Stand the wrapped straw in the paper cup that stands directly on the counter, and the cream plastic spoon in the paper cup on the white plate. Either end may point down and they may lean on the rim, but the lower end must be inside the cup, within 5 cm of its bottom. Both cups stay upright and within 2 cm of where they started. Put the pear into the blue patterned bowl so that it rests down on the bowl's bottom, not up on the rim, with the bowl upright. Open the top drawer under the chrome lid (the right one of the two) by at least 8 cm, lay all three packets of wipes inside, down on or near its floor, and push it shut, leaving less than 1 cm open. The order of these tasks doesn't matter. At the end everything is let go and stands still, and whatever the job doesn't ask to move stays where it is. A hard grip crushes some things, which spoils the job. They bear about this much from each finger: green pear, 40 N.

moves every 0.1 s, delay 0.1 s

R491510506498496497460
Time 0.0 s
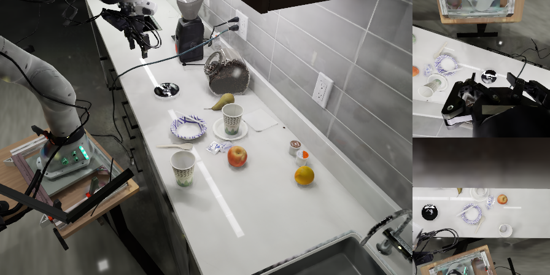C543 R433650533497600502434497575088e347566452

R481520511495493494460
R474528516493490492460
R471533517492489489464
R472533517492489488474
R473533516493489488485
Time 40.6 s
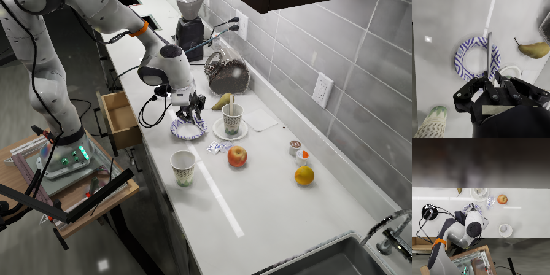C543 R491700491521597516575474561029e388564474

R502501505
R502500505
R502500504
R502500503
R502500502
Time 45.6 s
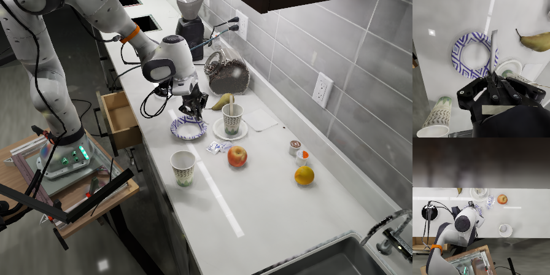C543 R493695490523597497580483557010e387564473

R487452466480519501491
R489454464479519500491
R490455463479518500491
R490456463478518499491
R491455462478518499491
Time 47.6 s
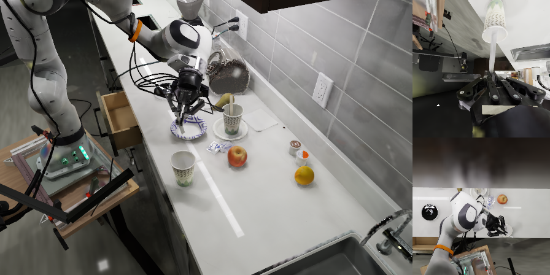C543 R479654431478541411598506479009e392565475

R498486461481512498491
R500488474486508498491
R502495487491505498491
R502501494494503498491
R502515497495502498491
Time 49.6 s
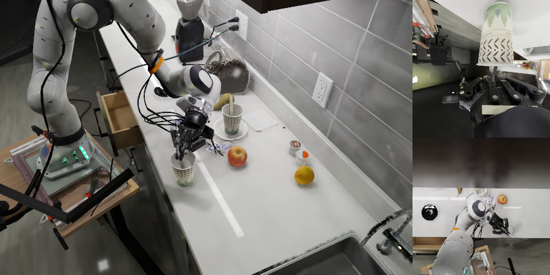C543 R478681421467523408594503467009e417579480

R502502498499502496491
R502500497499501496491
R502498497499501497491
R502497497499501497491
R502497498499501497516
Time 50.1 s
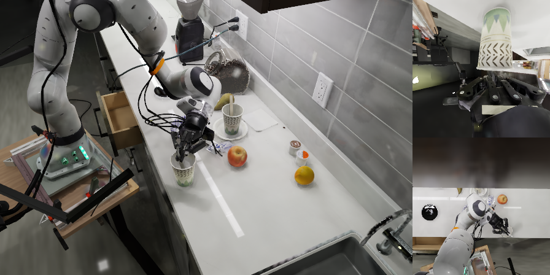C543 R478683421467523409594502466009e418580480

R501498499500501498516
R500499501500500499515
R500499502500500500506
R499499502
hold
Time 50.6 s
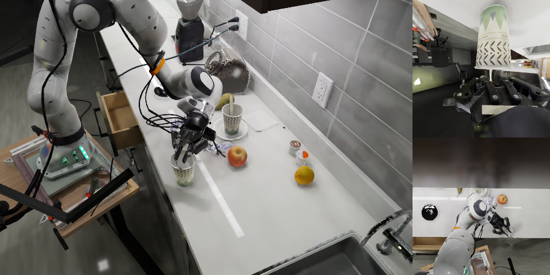C543 R479682420466524409594500465025e418580480

hold
hold
hold
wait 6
R505484515500498501540
R510469529501497501540
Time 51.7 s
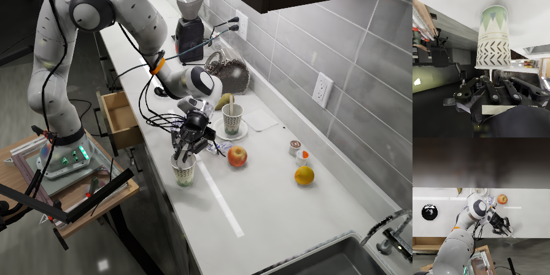C543 R479682421467524409594500465027e418580481

R515467541503490505540
R518470547506483508540
R517479548508479510540
R515486545507476511530
R516491541508473511521
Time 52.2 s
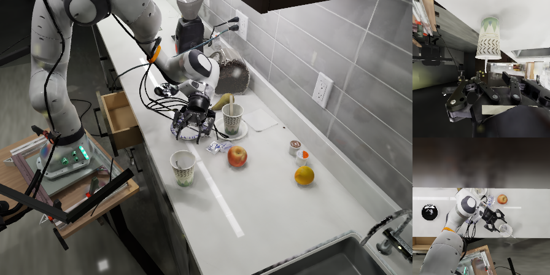C543 R485675436478528406598507480072e412576484

R518494540508472511511
R518494540508472512500
R519493540508471512500
R519493541508471511500
R519493542508471511500
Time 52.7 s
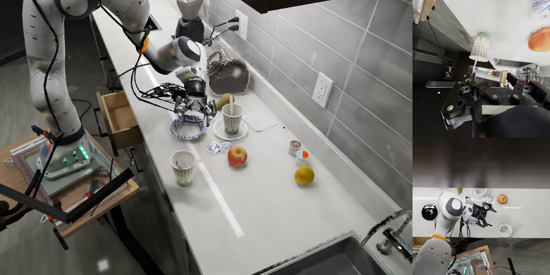C543 R492674453504537407597521512088e404571484

R518493542508471511500
R518493543507471511500
R518494543507471511500
R518494543507471511500
R518494544507471510500
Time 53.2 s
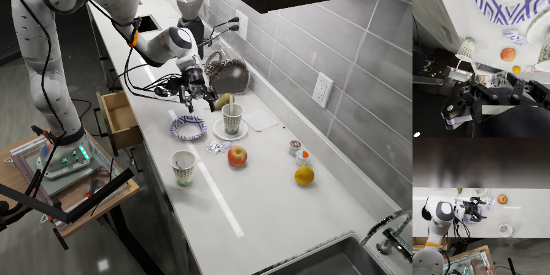C543 R499674470527550418584530546088e396568483

R518494544507471510500
R517494544506472510500
R517495544506472510500
R517496544506472510500
R516497545506472510500
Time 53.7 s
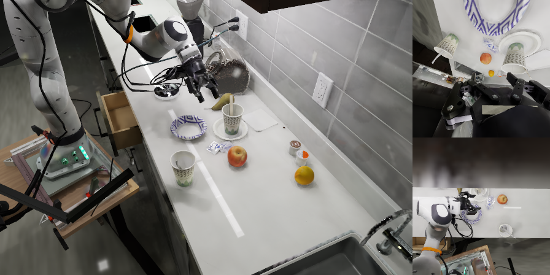C543 R507674488544563436560532573088e391566481

R516498544506474510500
R516499543506477510500
R518500543506477510500
R521501544506477510500
R523505544507475510500
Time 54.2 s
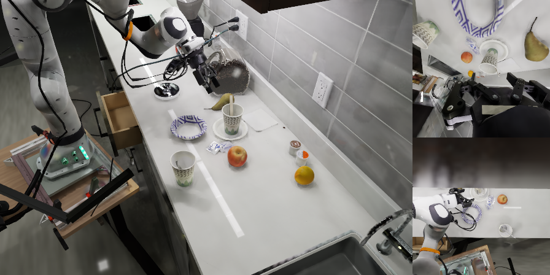C543 R512673505553574458531530590088e390565481

R524509544507475510500
R524513541507474510500
R523516538507474511500
R522520537507473511500
R522523537507473510500
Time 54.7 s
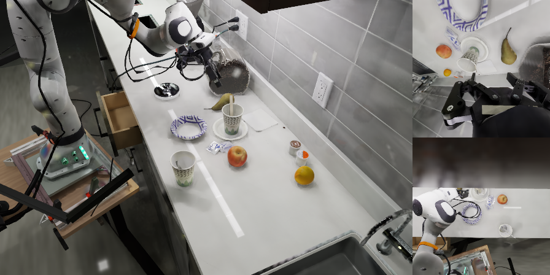C543 R517676521551584483498521598088e395567481

R521529537507473510500
R520532536507474509500
R517527528505480506500
R515527522505482506500
R512525518505483505500
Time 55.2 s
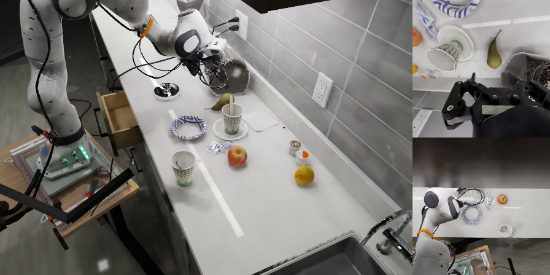C543 R521685532542591505468510594088e404571482

R511523516505483505500
R510518512504487504500
R509516510504490503500
R508514509503492502500
R507513509503493501500
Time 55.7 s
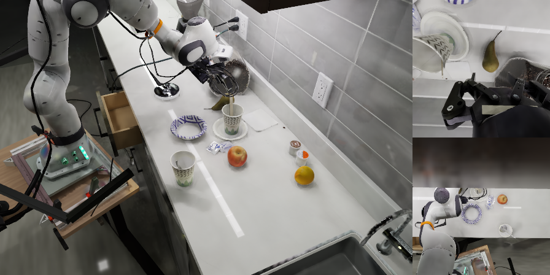C543 R523692535535593515454504588088e411575480

R506513509503494501500
R506513508503494501500
R506512508502494501500
R506510507502495501500
R506507507502496500500
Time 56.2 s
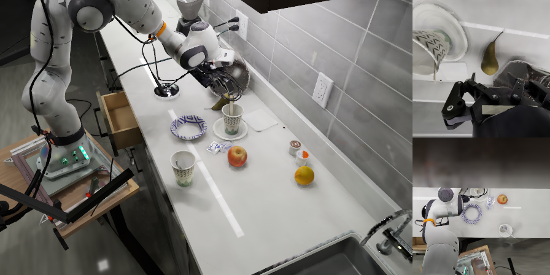C543 R523696536532593518449501586088e414577479

R505505507502497500500
R505503506
R504502506
R504501505
R504502505
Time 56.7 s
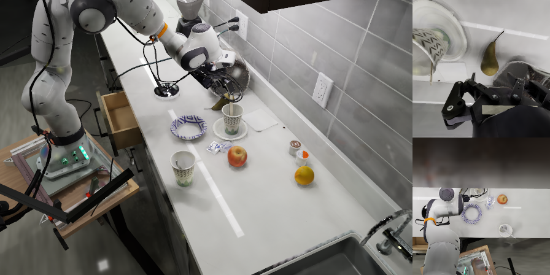C543 R523697536532593519448501585088e415578479

R504502504
R503502503
R502501502
hold
hold
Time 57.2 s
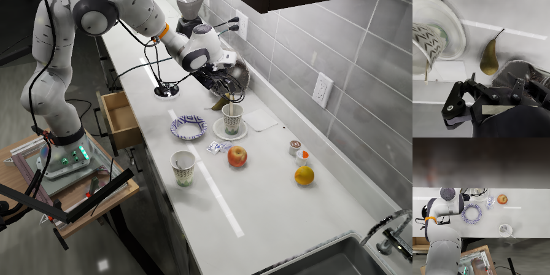C543 R525697537531593520446500584088e417579478

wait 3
R501511501
R503520502
R505525502
R505527501
R506524500
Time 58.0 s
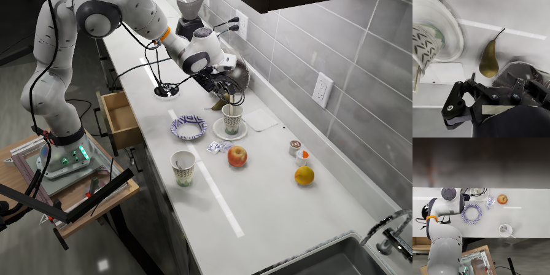C543 R525702538531593522446498584088e419581478

R505520500
R504516500
R504511500
R504510499
R504509499
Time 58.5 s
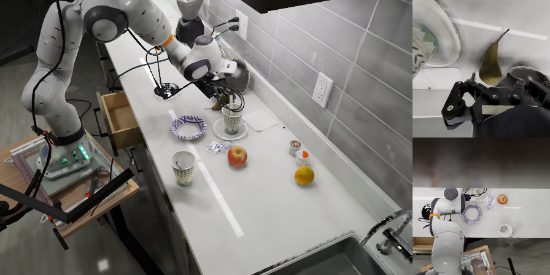C543 R525708538530593522446497584088e423584479

R503510498
R503510499
R503509499
R503507499
R503504499
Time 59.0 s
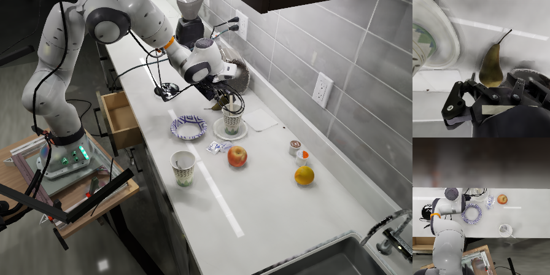C543 R525711538530593522446498584088e424585480

R503503498
R502502498
R502502498498501499460
R501501499498501499460
R501501500499501499460
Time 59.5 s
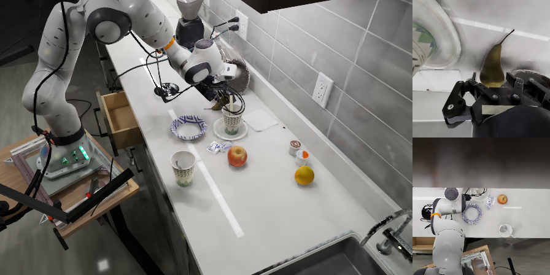C543 R526712538531593521446499584080e424586480

R501500500500501500460
R500501500500501500460
R500501499500500500460
R500501499500500500460
hold
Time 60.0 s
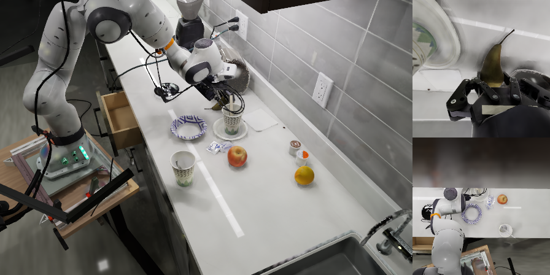C543 R526712538532593520446500584065e424585481

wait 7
R497479496
R494457492500500501490
R482443480498503505490
R468434469496506509490
R456444463494506512490
R449457461494506512490
R446470462494505512490
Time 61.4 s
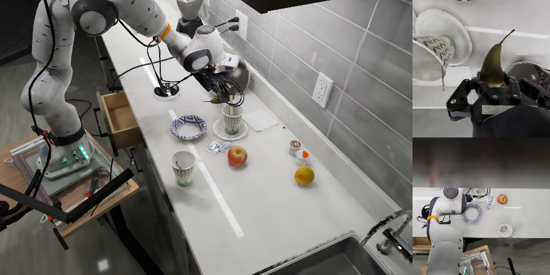C543 R524697530528595515453499588065e416578478

R446482463495504511490
R447488463496504511490
R448490462497504510490
R448492462497504509490
R449493462497503509490
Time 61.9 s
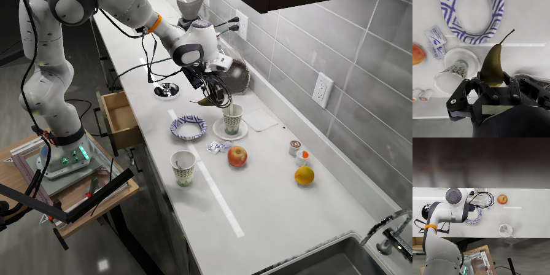C543 R511694516517598508460499592065e404571475

R449494462497503508490
R449495462497504509490
R450496462497504509490
R450496463497504509490
R456506469497503508490
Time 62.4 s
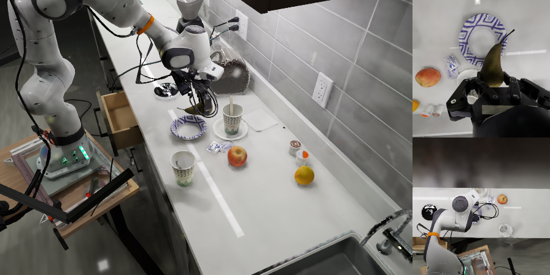C543 R498696502508600503467500594065e397567474

R462514475498502507490
R467519482499501506490
R474517487499501504490
R483516492
R490514496
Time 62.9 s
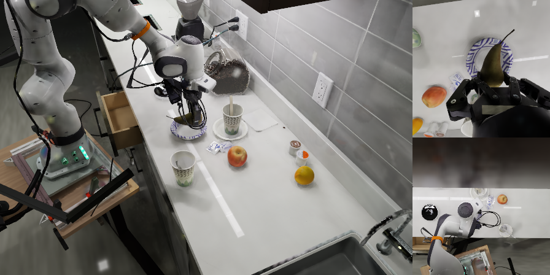C543 R487702493500600500471500596065e395566473

R494513499
R496511500
R496509500
R496507500
R496506500
